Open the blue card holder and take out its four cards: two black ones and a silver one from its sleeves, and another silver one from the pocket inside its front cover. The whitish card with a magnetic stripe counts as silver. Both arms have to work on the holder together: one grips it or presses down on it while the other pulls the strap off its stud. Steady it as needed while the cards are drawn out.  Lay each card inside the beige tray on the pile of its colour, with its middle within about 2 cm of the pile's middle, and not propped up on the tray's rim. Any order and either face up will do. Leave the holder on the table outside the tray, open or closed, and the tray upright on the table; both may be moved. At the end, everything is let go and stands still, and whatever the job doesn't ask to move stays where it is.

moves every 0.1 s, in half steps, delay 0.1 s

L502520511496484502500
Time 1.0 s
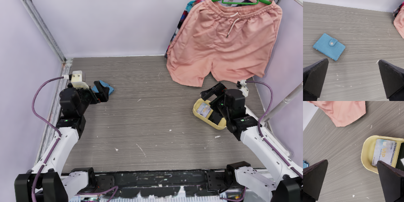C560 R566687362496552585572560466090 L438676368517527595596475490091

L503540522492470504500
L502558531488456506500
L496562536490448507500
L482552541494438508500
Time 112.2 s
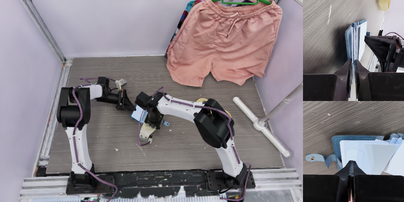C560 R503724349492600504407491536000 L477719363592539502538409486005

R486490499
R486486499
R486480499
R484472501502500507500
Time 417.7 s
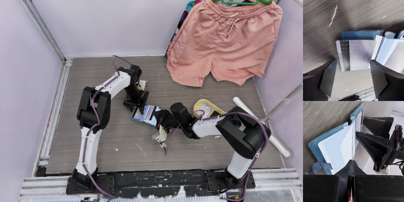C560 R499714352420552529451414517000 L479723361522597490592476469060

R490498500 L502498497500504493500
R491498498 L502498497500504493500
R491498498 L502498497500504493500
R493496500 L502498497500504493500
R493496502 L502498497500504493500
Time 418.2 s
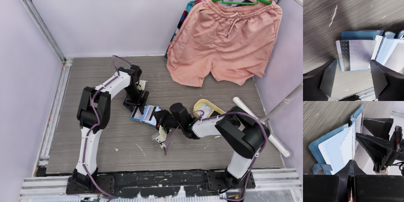C560 R499715352419552529451414517000 L479723361522597490592476469060

R498496503 L502498497500504493500
L502498497500504493500
L502498497500504493500
L502498497500504493500
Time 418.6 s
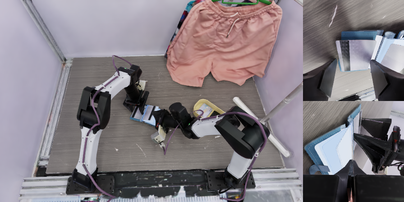C560 R498714352419551529452414517000 L479723361522597490592476469060

L502498497500504493500
R500502500 L502498497500504493500
R500504500 L502498497500504493500
R500506500 L502498497499504492500
R500508500 L502498497500504493500
R499508502 L502498497500504493500
R499506502 L502498497500504493500
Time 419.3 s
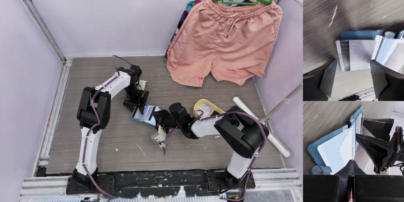C560 R498715352420552529451415518000 L479723361522597490592476469060

R499508502 L502498497500504493500
R500510500 L502498497500504493500
R500508500 L502498497500504493500
R501508498 L502498497500504493500
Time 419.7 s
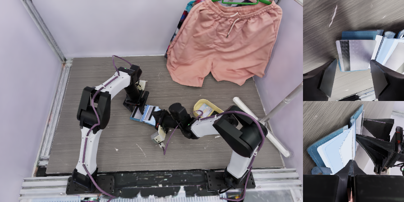C560 R498715352419551529452414518000 L479723361522597490592476469060

R501506498 L502498497500504493500
R501506498 L502498497500504493500
R501506498 L502498497500504493500
R501506498 L502498497500504493500
R501506498 L502498497500504493500
R501506498 L502498497500504493500
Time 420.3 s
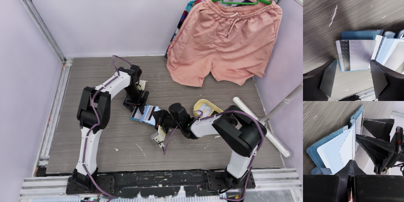C560 R498716353419551529452414517000 L479723361522597490592476469060

R502504497 L502498497500504493500
R502504497 L502498497500504493500
R502504497 L502498497500504493500
R502504497 L502498497500504493500
R502504497 L502498497500504493500
R502506497 L502498497500504493500
R502510497 L502498497500504493500
R504512498 L502498497500504493500
R504514498 L502498497500504493500
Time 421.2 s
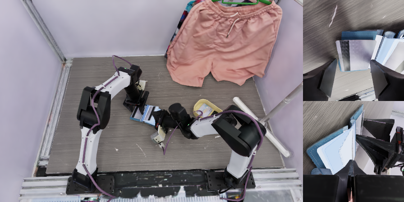C560 R498716353419551530452414517000 L479723361522597490592476469060

R505516496 L502498497500504493500
R505518496 L502498497500504493500
R505516496 L502498497500504493500
R505514496 L502498497500504493500
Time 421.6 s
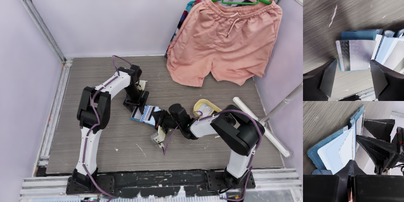C560 R497716353419550530453414517000 L479723361522597490592476468060

R505512496 L502498497500504493500
R505510496 L502498497500504493500
R505510496 L502498497500504493500
R505510496 L502498497500504493500
R505510496 L502498497500504493500
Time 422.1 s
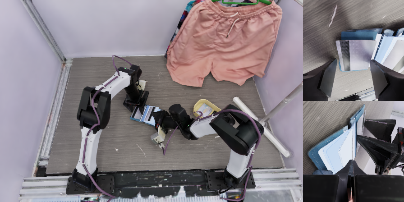C560 R498717353419550530453414517000 L479723361522597490592476468060

R505510496 L502498497500504493500
R505508496 L502498497500504493500
R505508496 L502498497500504493500
R504508498 L502498497500504493500
R504508498 L502498497500504493500
R504508498 L502498497500504493500
R504506498 L502498497500504493500
R502506497 L502498497500504493500
R502504497 L502498497500504493500
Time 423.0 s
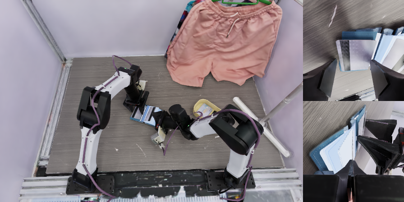C560 R498717352419550530453414517000 L479723361522597490592476468060

R502504497 L502498497500504493500
R501504498 L502498497500504493500
L502498497500504493500
L502498497500504493500
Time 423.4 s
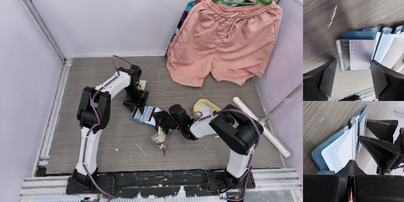C560 R498718352419551529452414517000 L479723361522597490592476468061

L502498497500504493500
L502498497500504493500
L502498497500504493500
L502498497500504493500
L502498497500504493500
L502498497500504493500
R504486498 L502498497500504493500
R510476497 L502498497500504493500
R514464495 L502500497500504493500
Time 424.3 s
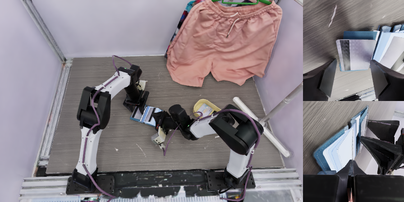C560 R498718352420552529451414518000 L479723361522597490592476468061

R515452493 L502498497500504493500
R523436492498510496500 L502498497500504493500
R529422494497520490500 L502498497500504493500
R534406498497528488500 L502498497500504493500
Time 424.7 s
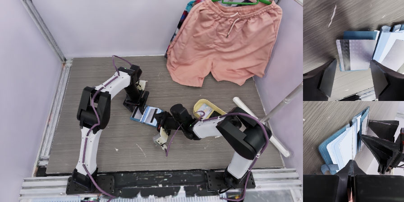C560 R501716349422556527448417521000 L479723361522597490592476468061

R535394503499534487500 L502500497500504493500
R542402514495532479500 L502498497500504493500
R557414524490528473500 L502500497500504493500
R572428528484526468500 L502500497500504493500
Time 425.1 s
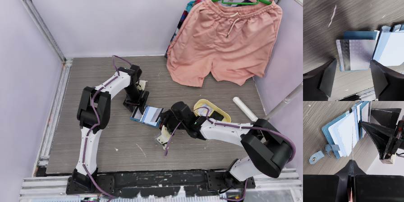C560 R508707347433567532441426532000 L479723361522597490592476468061

R582440523480522463500 L502498497500504493500
R589444521478520462500 L502498497500504493500
R587442517480518460500 L502500497500504493500
R585442515478514459500 L502500497500504493500
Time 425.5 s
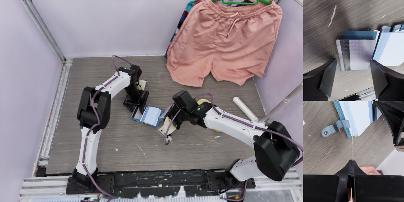C560 R520701350451583527433444548000 L479723361522597490592476468061

R587450514478512456500 L502500497500504493500
R589458513476512455500 L502498497500504493500
R593460509474510454500 L502498497500504493500
R593456509476510455500 L502500497500504493500
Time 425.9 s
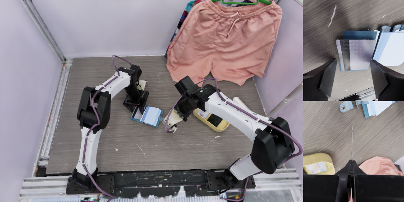C560 R532696352471594517428467561000 L479723361522597490592476468061

R592454510476510455500 L502498497500504493500
R594470514476504455500 L502498497500504493500
R598488515473500455500 L502500497500504493500
R573494512482496470500 L502500497500504493500
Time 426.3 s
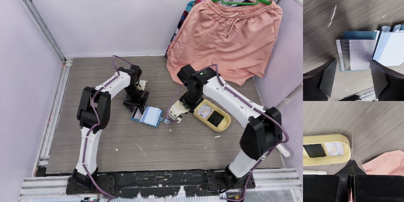C560 R544693354491600502428492569000 L479723361522597490592476468061

R569496514484494471500 L502500497500504493500
R559490518488492476500 L502498497500504493500
R555488526489492477500 L501498498500504493500
R541490522495492484500 L502498497500504493500
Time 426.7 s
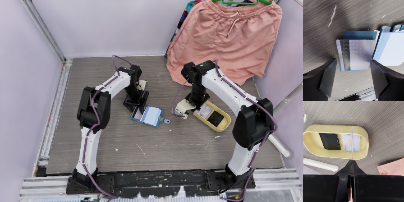C560 R555696354505599488428512569000 L479723361522597490592476468061

R540488520496492485500 L502500497500504493500
R533484519499492487500 L502498497500504493500
R529484524499492487500 L502498497500504493500
R528488523501494488500 L502500497500504493500
